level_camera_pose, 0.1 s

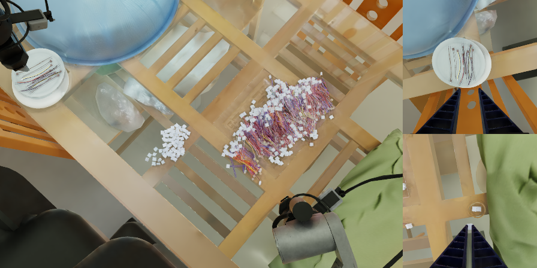R 248 951 1, 22 96 18, 62 0 -78, 8. L -445 835 377, 0 100 0, 55 0 -83, 32. Camera 996, 0 97 23, 100 0 0
R562738250522596518562500422008 L389709344500600500555500417032

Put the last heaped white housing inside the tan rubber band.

R563739250522596517561500421000 L389707344500600500555500417032
